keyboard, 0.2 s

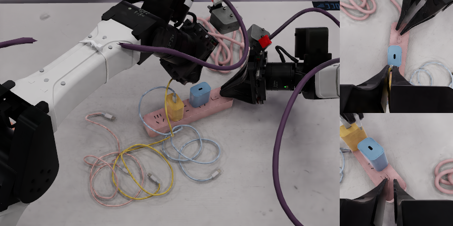R 131 711 550, -95 26 19, 22 7 97, 9. L 58 639 529, 56 75 35, 53 0 -85, 5. Camera 760, 1 83 56, 100 -1 0

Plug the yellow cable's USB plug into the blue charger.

R> f7 s1 k1 x1 L> a1 r1 w1 x5
